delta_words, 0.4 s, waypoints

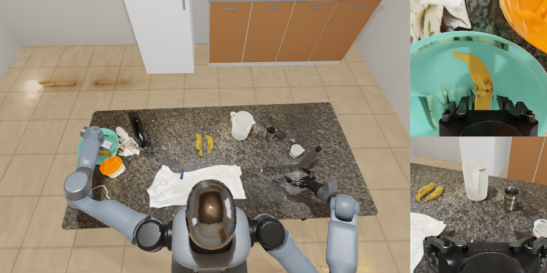R 443 1051 405, -37 58 73, 90 4 43, 103. L -692 1230 618, -35 92 16, -33 4 -94, 48. Camera 1280, -1 86 51, 100 1 0

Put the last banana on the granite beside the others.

L left 7 down 32 away 3 tipaway 1 cw 2 tipleft 1 open 1
